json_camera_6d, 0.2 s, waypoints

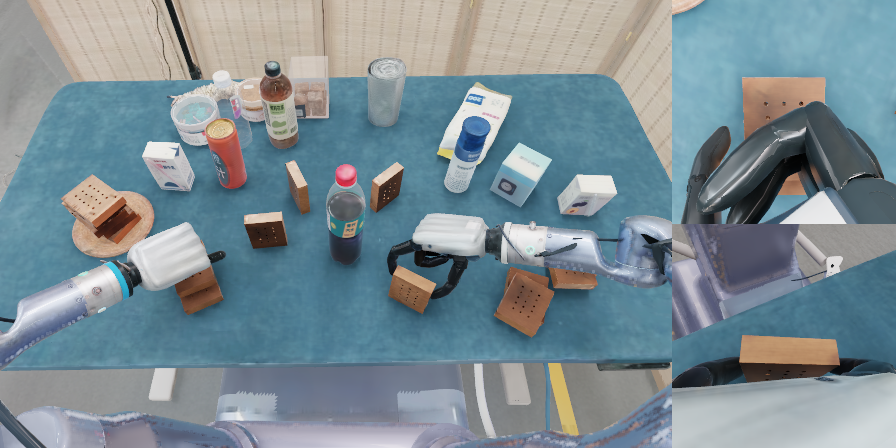R 129 94 698, -44 85 30, -85 -50 17, 65, tips -13 88 125, -24 142 140, -27 79 86, -39 82 70, -56 79 65. L -257 72 750, -9 32 94, 91 -36 21, 89, tips 13 78 132, 27 155 139, 30 80 88, 41 82 68, 57 79 64. Camera 712, -2 -54 -84
{"right": {"position": [0.129, 0.094, 0.698], "rotation": [-0.293, 0.181, -0.939, -0.851, -0.496, 0.170], "gripper": 0.065, "thumb": [-0.013, 0.088, 0.125], "index": [-0.024, 0.142, 0.140], "middle": [-0.027, 0.079, 0.086], "ring": [-0.039, 0.082, 0.070], "little": [-0.056, 0.079, 0.065]}, "left": {"position": [-0.257, 0.072, 0.750], "rotation": [-0.405, -0.876, 0.262, 0.910, -0.358, 0.210], "gripper": 0.089, "thumb": [0.013, 0.078, 0.132], "index": [0.027, 0.155, 0.139], "middle": [0.030, 0.080, 0.088], "ring": [0.041, 0.082, 0.068], "little": [0.057, 0.079, 0.064]}}

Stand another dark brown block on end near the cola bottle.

{"right": {"position": [0.129, 0.097, 0.702], "rotation": [-0.291, 0.181, -0.939, -0.854, -0.493, 0.170], "gripper": 0.027, "thumb": [-0.013, 0.088, 0.125], "index": [-0.024, 0.141, 0.140], "middle": [-0.027, 0.079, 0.086], "ring": [-0.039, 0.082, 0.070], "little": [-0.056, 0.079, 0.065]}, "left": {"position": [-0.257, 0.078, 0.759], "rotation": [-0.408, -0.874, 0.263, 0.909, -0.360, 0.211], "gripper": 0.085, "thumb": [0.013, 0.078, 0.131], "index": [0.027, 0.156, 0.138], "middle": [0.030, 0.080, 0.088], "ring": [0.041, 0.082, 0.068], "little": [0.057, 0.079, 0.064]}}
